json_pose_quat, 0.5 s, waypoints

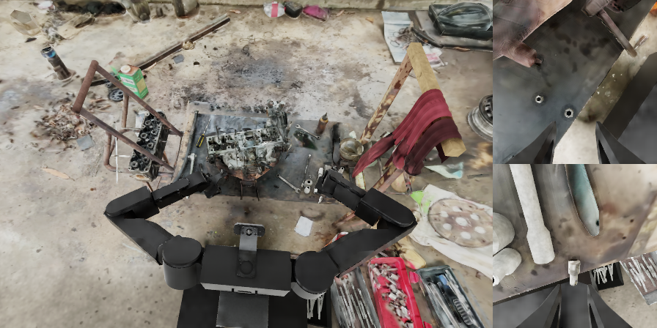R 416 -331 54, 3 -1 -100, -36 -93 0, 24. L 396 167 53, 26 -37 -89, -82 -57 1, 36. Camera -180 -4 1205, 54 4 -84, 9 -100 1
{"right": {"position": [0.416, -0.331, 0.054], "rotation": [0.005, 0.983, -0.183, 0.015], "gripper": 0.024}, "left": {"position": [0.396, 0.167, 0.053], "rotation": [0.109, 0.863, -0.448, 0.205], "gripper": 0.036}}

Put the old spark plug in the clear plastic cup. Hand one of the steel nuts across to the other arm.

{"right": {"position": [0.417, -0.333, 0.011]}, "left": {"position": [0.409, 0.163, 0.016], "rotation": [0.123, 0.822, -0.521, 0.196], "gripper": 0.026}}
